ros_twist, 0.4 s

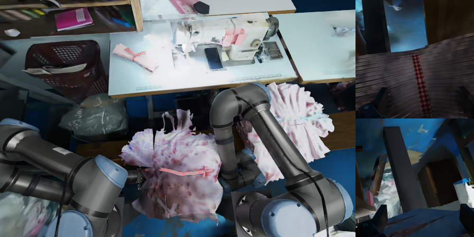R 128 -145 -249, -42 80 -43, -90 -32 28, 88. L 176 100 -176, 3 -90 -44, 98 -6 18, 87. Camera 95 22 792, 38 -4 -92, -4 -100 3

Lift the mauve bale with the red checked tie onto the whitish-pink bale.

right_twist: {linear: {x: 0.012, y: 0.012, z: 0.033}, angular: {x: 0.00, y: -0.03, z: 0.00}}
right_gripper: {position: 0.088}
left_twist: {linear: {x: 0.012, y: 0.012, z: 0.030}, angular: {x: -0.02, y: -0.02, z: 0.00}}
left_gripper: {position: 0.087}
